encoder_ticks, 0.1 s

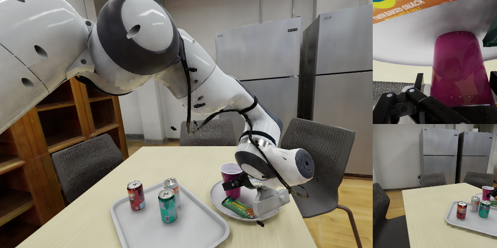R joints -25 55 -16 -90 86 115 -140, 649 -290 59, 61 54 -57, -67 75 0, 85. Camera -16 -340 474, 92 30 -23, 29 -95 -10
1763,2671,1861,1021,3029,3360,457,85

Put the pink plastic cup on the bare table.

1766,2659,1858,1010,3027,3359,458,78
